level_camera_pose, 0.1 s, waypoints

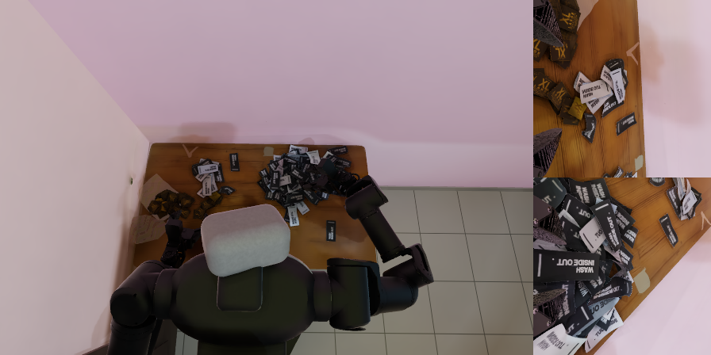R 166 1208 397, -57 72 38, 55 0 83, 54. L -272 1152 237, 12 57 81, 99 -1 -14, 92. Camera 1268, 1 95 31, 100 -1 0
R542802349443572538555500583054 L432788309512557581599499486092

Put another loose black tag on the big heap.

R541802349442572538555500583055
